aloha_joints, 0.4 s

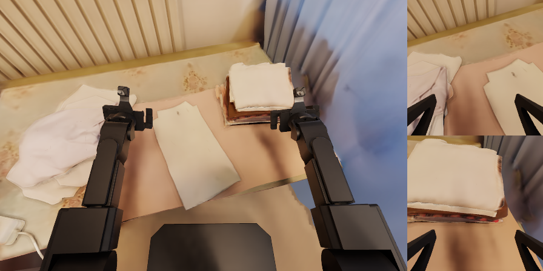R joints -7 9 1 -85 1 1 35, 614 -270 200, 84 -8 -54, 1 -98 17, 99. L joints 7 -9 0 86 0 -1 -34, 617 272 215, 86 9 -50, 1 -99 -16, 99. Torso joints 60. Base. Camera 218 26 710, 51 0 -86, -1 -100 -1
[0.118, -0.150, 0.003, 1.509, -0.007, -0.012, -0.592, 0.99, -0.119, 0.161, 0.019, -1.484, 0.012, 0.014, 0.611, 0.99, 0.060, 0.000, 0.000, 0.000]

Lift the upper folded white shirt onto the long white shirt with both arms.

[0.118, -0.150, 0.003, 1.509, -0.007, -0.012, -0.592, 0.99, -0.119, 0.161, 0.019, -1.484, 0.012, 0.014, 0.610, 0.99, 0.060, 0.019, 0.004, -0.014]
